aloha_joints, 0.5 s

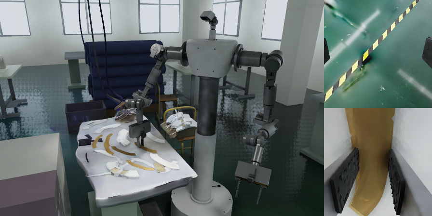R joints 111 -70 -103 -91 24 106 -61, 339 -367 18, 1 1 -100, 96 -27 0, 27. L joints -79 -88 105 -100 15 46 -21, 538 419 25, 71 -1 -70, 0 -100 1, 94. Torso joints 408. Base. Head -50 50. Camera 1618 549 877, -81 -47 -34, -50 87 0
[-1.384, -1.538, 1.830, -1.747, 0.265, 0.801, -0.363, 1.00, 1.930, -1.230, -1.804, -1.580, 0.420, 1.845, -1.061, 0.29, 0.408, 0.000, 0.000, 0.000, -0.870, 0.872]

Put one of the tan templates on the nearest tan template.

[-1.384, -1.538, 1.830, -1.747, 0.265, 0.801, -0.363, 1.00, 1.917, -1.221, -1.808, -1.588, 0.424, 1.848, -1.067, 0.00, 0.408, 0.000, 0.000, 0.000, -0.870, 0.872]
